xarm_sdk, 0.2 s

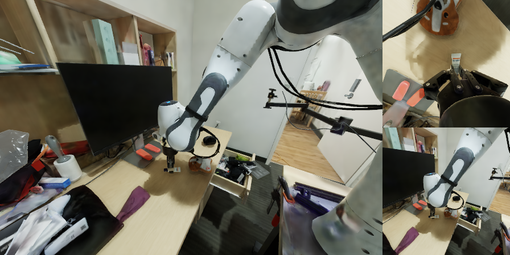R 598 48 49, 2 -2 -100, -68 74 -2, 19. Camera 268 378 520, 49 -74 -45, -82 -57 4
arm.set_servo_cartesian([597.8, 48.4, 49.0, -178.6, 0.1, -137.5])
arm.set_gripper_position(184)

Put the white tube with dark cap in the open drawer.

arm.set_servo_cartesian([586.3, 48.0, 59.0, -180.1, -0.2, -137.0])
arm.set_gripper_position(3)
